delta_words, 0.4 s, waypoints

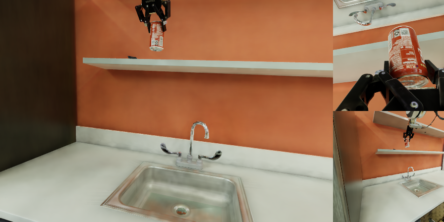R -48 -211 767, 22 87 43, -90 2 43, 57. Camera 519, 1 15 99, 100 -5 0

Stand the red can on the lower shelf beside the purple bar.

R left 2 up 8 away 8 tipaway 1 ccw 1 close 40
